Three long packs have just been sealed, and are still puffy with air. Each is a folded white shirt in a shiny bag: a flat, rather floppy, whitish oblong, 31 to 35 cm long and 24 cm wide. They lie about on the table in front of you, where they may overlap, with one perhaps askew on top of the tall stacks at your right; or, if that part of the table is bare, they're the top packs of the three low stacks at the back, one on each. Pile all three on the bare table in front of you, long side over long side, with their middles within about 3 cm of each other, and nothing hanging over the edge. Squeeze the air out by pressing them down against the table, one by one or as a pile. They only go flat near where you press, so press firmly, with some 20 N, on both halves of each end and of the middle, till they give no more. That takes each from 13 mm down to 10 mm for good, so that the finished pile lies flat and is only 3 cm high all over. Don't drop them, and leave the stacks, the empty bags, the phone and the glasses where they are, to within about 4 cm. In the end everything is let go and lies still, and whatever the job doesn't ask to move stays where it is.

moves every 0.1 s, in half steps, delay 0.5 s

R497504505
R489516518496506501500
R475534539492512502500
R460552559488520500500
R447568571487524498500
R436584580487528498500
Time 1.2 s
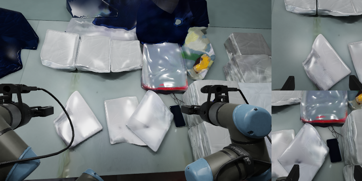C563 R576656315497588548600501505088 L421654307497588548600500506087

R425602584487532496500
R416618583487534494500
R407630579488536492500
R405636569490536490500
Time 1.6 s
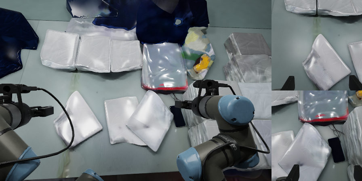C563 R571663323500590543600501496088 L421654307497588548600500506087

R405640557494536489500
R409640546495534487500
R413634537500532488500
R423628525502528487500
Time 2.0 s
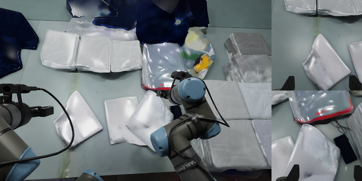C563 R557681337511593534597498476088 L421654307497588548600500506087

R434612517504524489500
R447596508504518489500
R460572504504514491500
R474544503503508495500
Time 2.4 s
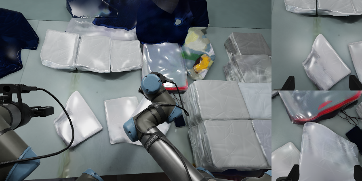C563 R541706347524593527589490456088 L421654307497588548600500506087

R490520502
R498506500
hold
hold
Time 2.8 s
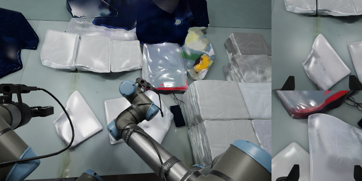C563 R529726350534591524581485443088 L421654307497588548600500506087

hold
R500512500494500503500
R498524498489500508500
R498534498484500511500
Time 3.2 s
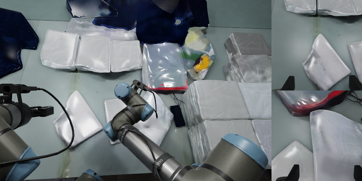C563 R527730350536590524579484441088 L421654307497588548600500506087

R498534498484500513500
R500528500488500511500
R500528500488500511492
R498528500486500511492
R498534500484500511492
R498534498484500511500
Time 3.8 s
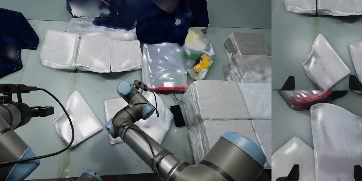C563 R527734350532593518580484442088 L421654307497588548600500506087

R498528498487500509500
R498526500488500511496
R498528500486498511500
R500534500484498513500
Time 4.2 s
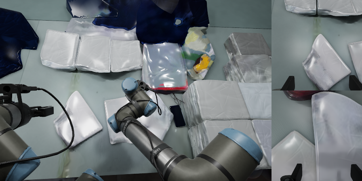C563 R526739350525596510581485443080 L421654307497588548600500506087

R500534498484500511500
R500526498487500509500
R498520500493500505500
R500516500
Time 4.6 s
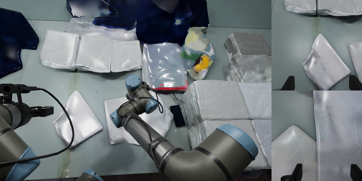C563 R526744349519598501582485445078 L421654307497588548600500506087

R500518502
R502518500
R502512500500500498460
R502506500500500498460
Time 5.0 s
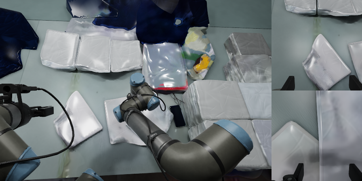C563 R526750349512599493583486446075 L421654307497588548600500506087

R502502500500500500460
R500500500500500500460
R500500500500500500460
R502500500500500500465
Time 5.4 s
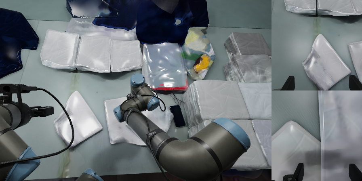C563 R525753349511599492583486447075 L421654307497588548600500506087

R500500502500500500475
R500500502500500500490
R500500500500500500490
R500500500500500500490
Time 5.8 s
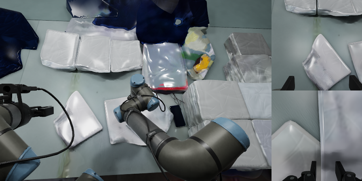C563 R526753349512599492583486447030 L421654307497588548600500506087

hold
hold
hold
hold
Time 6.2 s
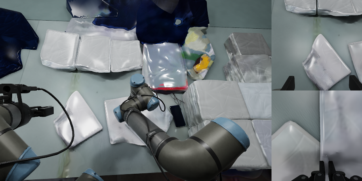C563 R526753349512599492583486447009 L421654307497588548600500506087

R500488500
R500476500
R500466500
R500464500
R500464500
R500464500
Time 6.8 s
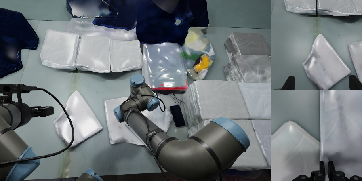C563 R526753349512599492583486447009 L421654307497588548600500506087

R500468502
R500480502
R498492502
R498498500
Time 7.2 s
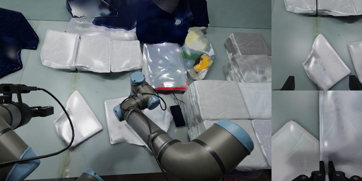C563 R526748349512599492583486447009 L421654307497588548600500506087

hold
R480496492500490500491
R435488468500462500491
R377478432500426502491
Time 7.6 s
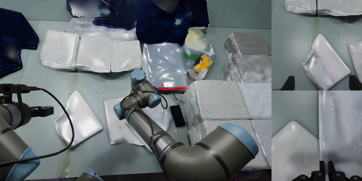C563 R526743349512599492583486447009 L421654307497588548600500506087

R340472399500398502491
R335470383502392500491
R360474388502404500491
R407482420500434500491
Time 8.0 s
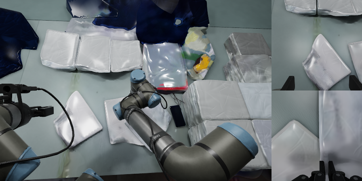C563 R524743348512599492585486450009 L421654307497588548600500506087

R458492461500468500491
R490498490500492500491
hold
hold
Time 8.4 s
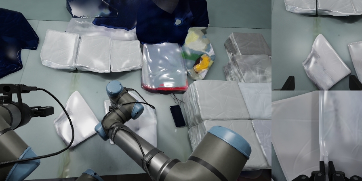C563 R497738331514599501599486505009 L421654307497588548600500506087

hold
hold
R493510497
R487520496
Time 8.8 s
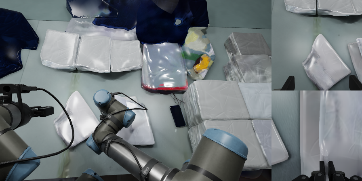C563 R489737324513599504596486526009 L421654307497588548600500506087

R483530495
R483530495
R482530493
R480530494
R482532493
R487522496
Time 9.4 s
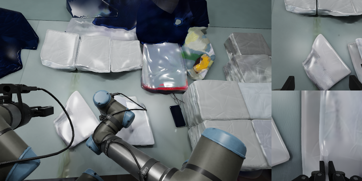C563 R488738324513599504596486526009 L421654307497588548600500506087

R491522496
R491522498
R489528496
R489524496
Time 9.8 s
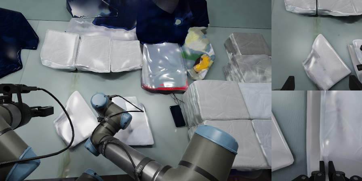C563 R484743323513599504596486526009 L421654307497588548600500506087

R493522497
R496522499
R500516498
R500510498500498498531
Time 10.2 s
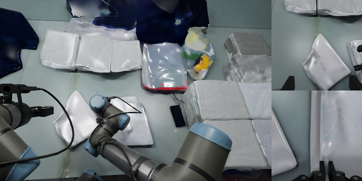C563 R483747322513599504596486526009 L421654307497588548600500506087

R500502498500498498531
R500502500500500498531
R500500500500500500520
R500502500500500500508
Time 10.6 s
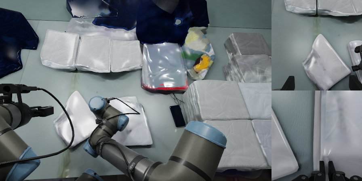C563 R482751322513599504596486526009 L421654307497588548600500506087

hold
hold
hold
hold
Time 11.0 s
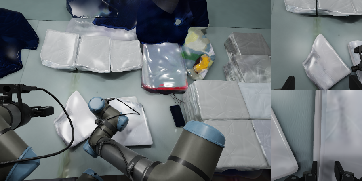C563 R482751322514599504595486526036 L421654307497588548600500506087

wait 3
R500488500
R500476500
R498464500
R498462500
R498462500
R498474500
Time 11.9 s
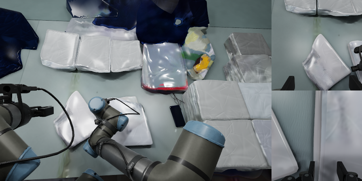C563 R482752322514599503595486526040 L421654307497588548600500506087

R496486503
R498496502
R498496500
R500498500
